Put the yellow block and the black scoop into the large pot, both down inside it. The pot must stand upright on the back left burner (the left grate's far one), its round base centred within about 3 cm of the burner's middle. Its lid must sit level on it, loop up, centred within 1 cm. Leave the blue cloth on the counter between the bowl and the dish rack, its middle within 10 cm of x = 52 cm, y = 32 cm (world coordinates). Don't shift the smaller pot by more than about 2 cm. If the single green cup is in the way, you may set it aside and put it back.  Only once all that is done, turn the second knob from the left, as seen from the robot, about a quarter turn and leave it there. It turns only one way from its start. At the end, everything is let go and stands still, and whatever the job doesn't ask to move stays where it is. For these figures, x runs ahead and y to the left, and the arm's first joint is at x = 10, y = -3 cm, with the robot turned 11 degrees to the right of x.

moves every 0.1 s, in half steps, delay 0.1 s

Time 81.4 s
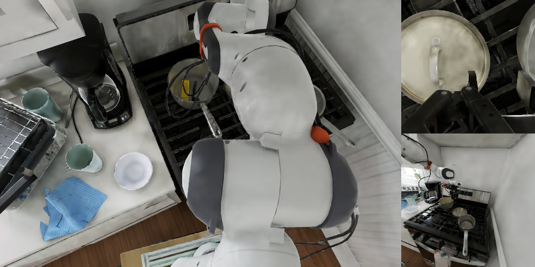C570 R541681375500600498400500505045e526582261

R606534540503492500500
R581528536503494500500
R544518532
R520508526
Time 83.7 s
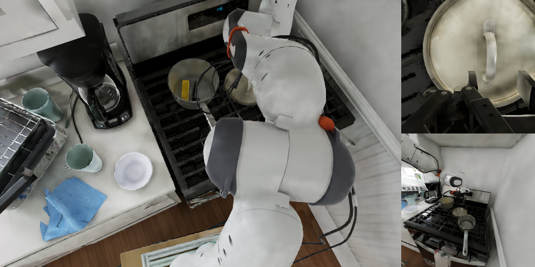C570 R556699381499600499400500501045e532592270

R501568496
R501550496
R501526496
R501512496
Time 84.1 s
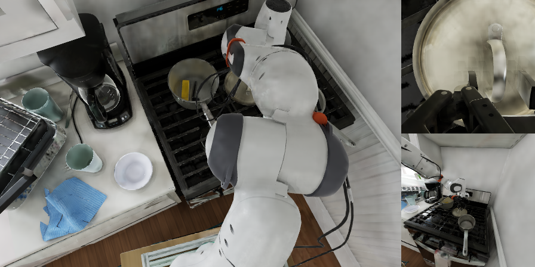C570 R556707381499600499400499501045e533594273

R499502494
R499500494
R499500494501498498460
R499500494501498498460
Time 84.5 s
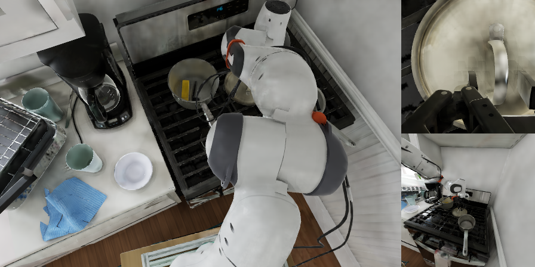C570 R556707381499600499400499501042e533595273

R499500494501498498460
R501500493501500498468
R501498493500500500478
R501494493500500500487
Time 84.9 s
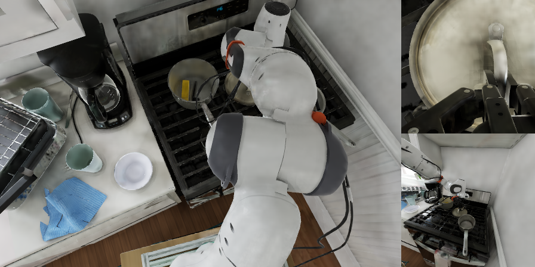C570 R556708381500600500400500501013e533595273

R501494493500500500488
R501494496500500500488
R501494496
R501496496
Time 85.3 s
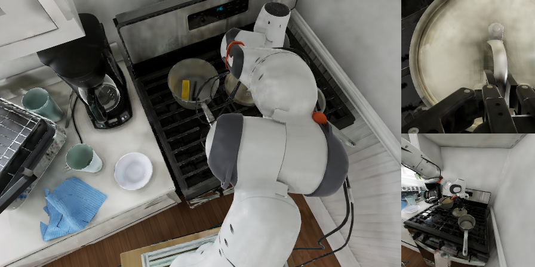C570 R556708380500600500400500501013e533594272

R501496496
R501496498
R500496500
R500496503
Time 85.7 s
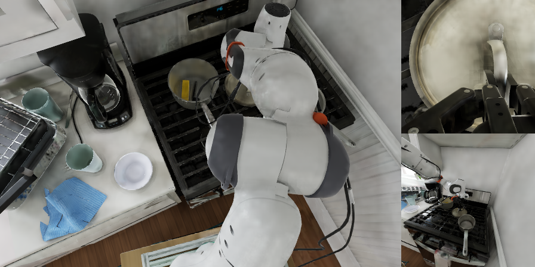C570 R556708380500600500400500501013e533594272

R500496503
R499498502
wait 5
R500480503
R500462503
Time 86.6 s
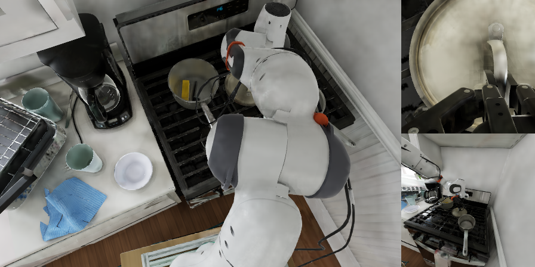C570 R556707380500600500400500501013e533593271

R496424505
R495394506
R485368506
R475352506
